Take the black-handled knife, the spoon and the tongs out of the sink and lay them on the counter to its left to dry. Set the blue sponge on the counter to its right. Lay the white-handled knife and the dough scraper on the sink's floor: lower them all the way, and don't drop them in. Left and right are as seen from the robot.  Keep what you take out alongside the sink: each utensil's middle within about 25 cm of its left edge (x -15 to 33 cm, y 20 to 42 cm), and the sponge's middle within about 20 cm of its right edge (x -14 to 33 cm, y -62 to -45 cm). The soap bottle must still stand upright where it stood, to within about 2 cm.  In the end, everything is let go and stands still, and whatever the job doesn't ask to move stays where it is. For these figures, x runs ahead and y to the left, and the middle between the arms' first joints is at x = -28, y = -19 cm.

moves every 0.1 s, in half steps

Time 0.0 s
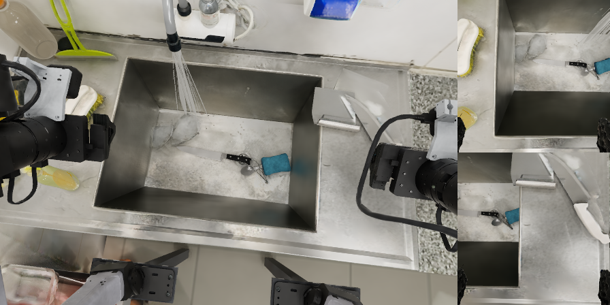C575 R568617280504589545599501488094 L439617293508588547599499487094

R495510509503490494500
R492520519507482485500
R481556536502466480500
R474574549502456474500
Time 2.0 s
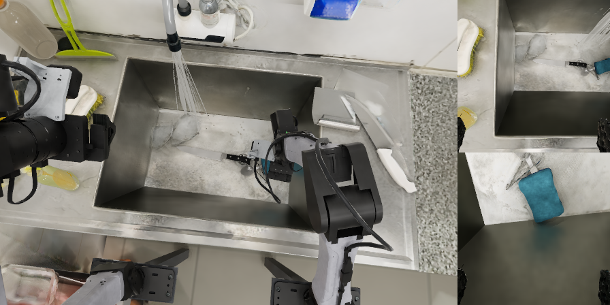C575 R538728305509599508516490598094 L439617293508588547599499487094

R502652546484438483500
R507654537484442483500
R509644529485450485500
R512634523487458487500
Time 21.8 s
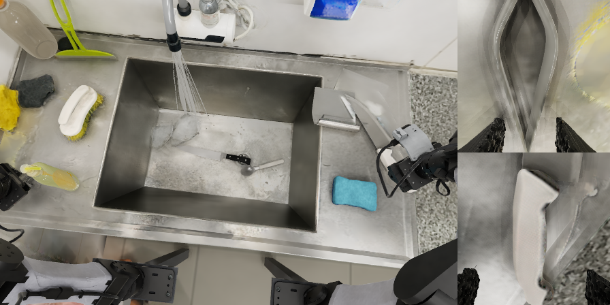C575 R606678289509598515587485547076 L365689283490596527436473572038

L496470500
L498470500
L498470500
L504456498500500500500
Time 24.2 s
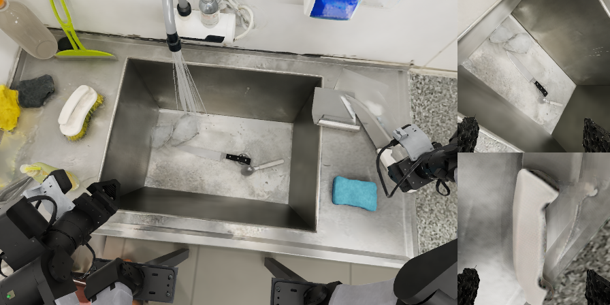C575 R606678289509598515587485547076 L436657272515574565579451538075

L585580599523552530500
L594584602525552528500
L600584603529552528500
L603578599532552525500
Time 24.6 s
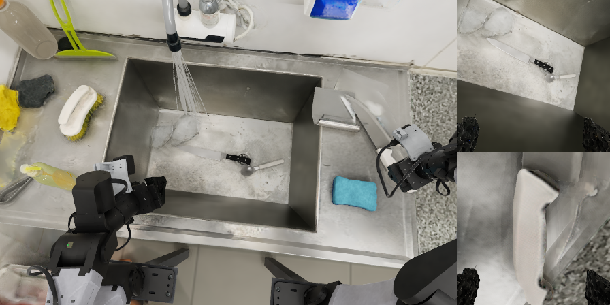C575 R606678289509598515587485547076 L455678280528578555592462507075

L603572595536552521500
L599568591536550517500
L598568585536552517500
L602572579534556517500
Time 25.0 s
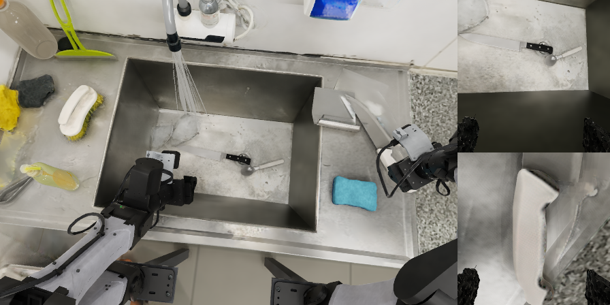C575 R606678289509598515587485547076 L470698284534583544594472481075

L605576575532560517500
L614584580532566517500
L620594583530572515500
L623614575526576518500
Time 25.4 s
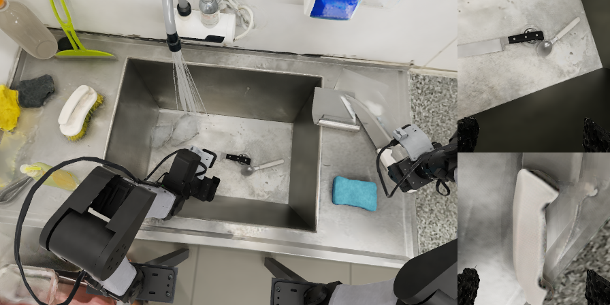C575 R606678289509598515587485547076 L485717290537587533585483451075

L624630563520580520500
L621642551518582522500
L616650542514582523500
L603654531508576525500
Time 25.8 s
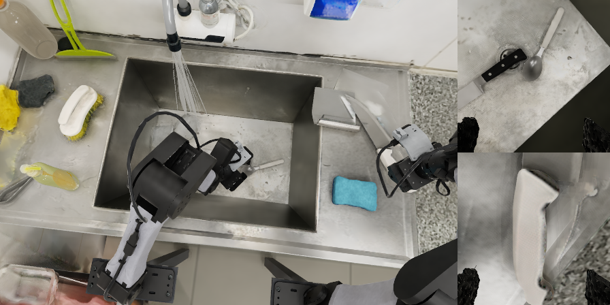C575 R606678289509598515587485547076 L506738301539588526561496421075

L590660520504572526500
L571652512500560524500
L556646503498550522500
L540630494497536516500
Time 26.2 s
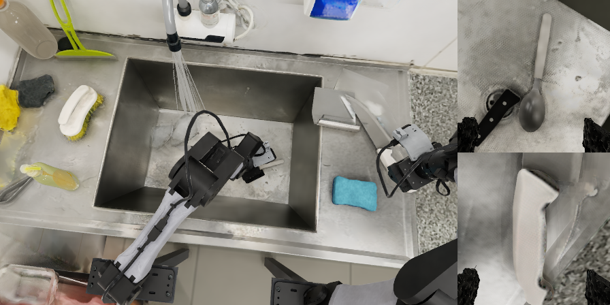C575 R606678289509598515587485547076 L523758309538590520538505408075

L529618491497526512500
L517600488497518508500
L511586489497512506500
L499562484496508504500
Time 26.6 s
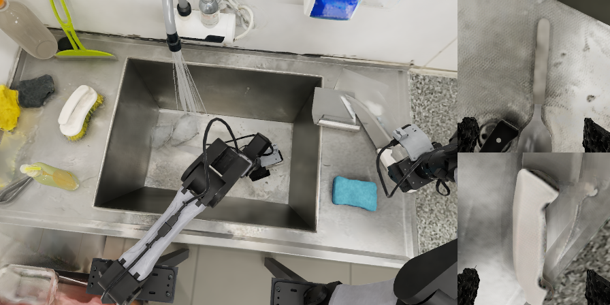C575 R606678289509598515587485547076 L529768312538591519532507405075

L492548479494506505500
L486540475494506505500
L486538475494506505500
L486540475494506503500
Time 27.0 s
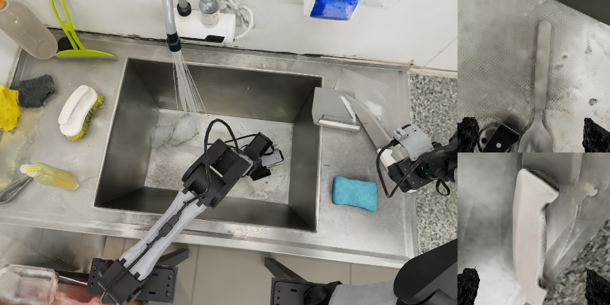C575 R606678289509598515587485547076 L529769312537591519532507405075

L486540475494506503500
L486534477496506502500
L493520485
L504504496
